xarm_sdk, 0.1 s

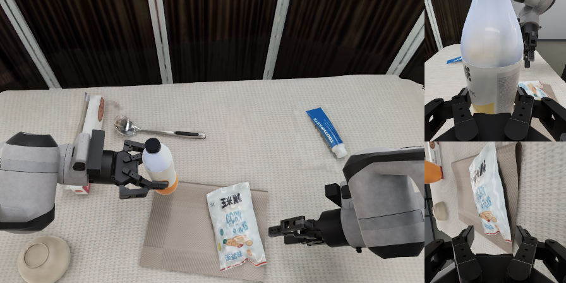R 338 -167 85, 10 75 -66, -8 -65 -75, 59. L 478 101 160, 0 -96 -27, -100 0 1, 55. Camera 123 5 878, 51 -3 -86, -5 -100 0
right.set_servo_cartesian([337.8, -166.6, 84.8, -131.1, -0.2, -7.5])
right.set_gripper_position(592)
left.set_servo_cartesian([478.1, 101.2, 159.6, 178.9, -74.2, -89.0])
left.set_gripper_position(550)

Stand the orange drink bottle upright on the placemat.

right.set_servo_cartesian([349.8, -153.3, 139.0, -138.6, 0.1, -6.1])
right.set_gripper_position(590)
left.set_servo_cartesian([478.1, 101.4, 159.6, 178.8, -74.2, -88.8])
left.set_gripper_position(343)
